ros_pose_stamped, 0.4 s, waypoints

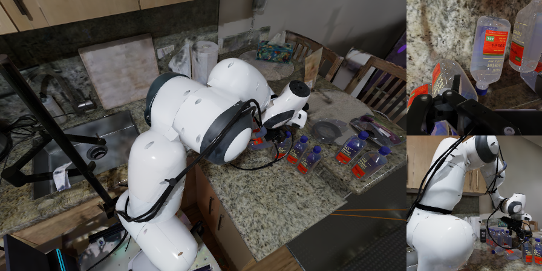R 618 122 171, 19 24 -95, 23 93 28, 87. Camera 0 -207 897, 38 52 -76, 80 -60 0
pose: {position: {x: 0.6183, y: 0.1216, z: 0.1714}, orientation: {x: 0.129, y: 0.980, z: 0.132, w: 0.078}}
gripper: {position: 0.0873}

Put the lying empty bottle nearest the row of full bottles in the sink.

pose: {position: {x: 0.5529, y: 0.1690, z: 0.1391}, orientation: {x: 0.178, y: 0.971, z: 0.156, w: 0.026}}
gripper: {position: 0.0876}
